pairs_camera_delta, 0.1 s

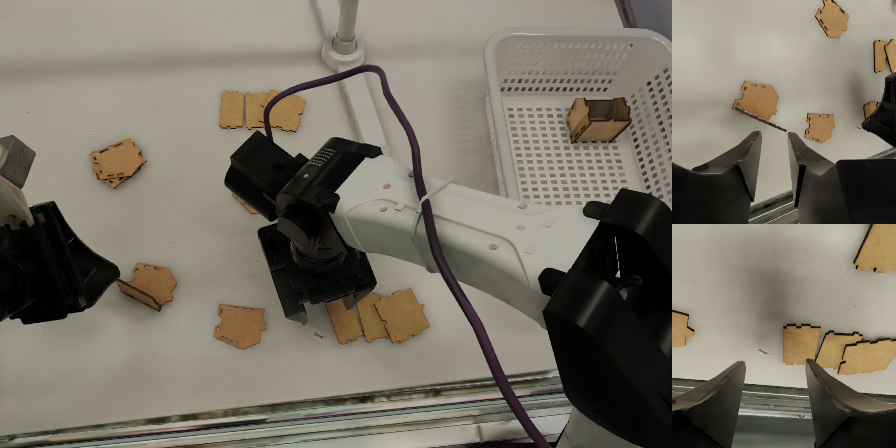R -15 93 698, -8 37 93, 94 -29 20, 51. L -243 46 606, 26 -33 91, 93 -17 -33, 22. Camera 719, 9 -37 -93

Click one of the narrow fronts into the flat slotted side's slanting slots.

R: position x=+2 y=+1 z=+1 rotation rx=-0.1 ry=+0.1 rz=+0.1 grip=+1 | L: position x=+0 y=+0 z=+0 grip=+1
